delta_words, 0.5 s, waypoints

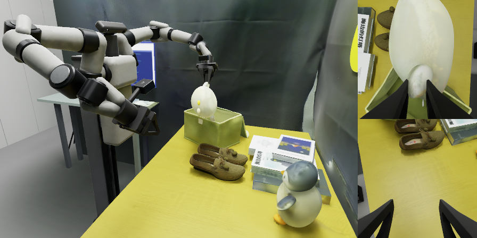R -84 248 594, 49 67 56, 77 -3 -64, 54. L 135 211 1091, -6 86 -51, -95 10 29, 20. Base. Camera 567, 0 34 94, 100 0 0

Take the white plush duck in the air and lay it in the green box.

R left 45 down 2 near 66 tipaway 1 cw 10 open 1 L right 43 down 23 away 121 tipnear 6 ccw 32 tipleft 27 close 20 B499500500
